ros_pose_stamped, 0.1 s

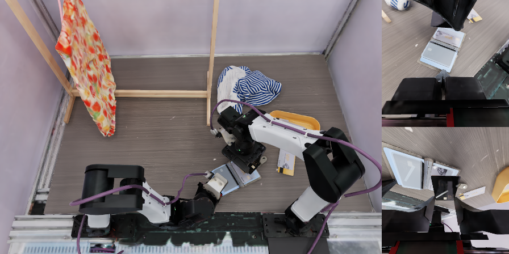R 194 -178 63, 5 -8 -100, 71 -69 9, 53. L 112 -67 19, 66 -62 -42, -67 -74 5, 0. Camera -172 0 960, 50 2 -87, 0 -100 -3
right_pose: {position: {x: 0.1936, y: -0.1779, z: 0.0627}, orientation: {x: 0.920, y: 0.389, z: 0.007, w: 0.048}}
right_gripper: {position: 0.0532}
left_pose: {position: {x: 0.1116, y: -0.0673, z: 0.0191}, orientation: {x: 0.790, y: -0.291, z: 0.496, w: 0.211}}
left_gripper: {position: 0.0000}

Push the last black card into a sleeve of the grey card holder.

right_pose: {position: {x: 0.1849, y: -0.1712, z: 0.0425}, orientation: {x: 0.923, y: 0.382, z: -0.003, w: 0.051}}
right_gripper: {position: 0.0495}
left_pose: {position: {x: 0.1080, y: -0.0598, z: 0.0069}, orientation: {x: 0.797, y: -0.311, z: 0.479, w: 0.194}}
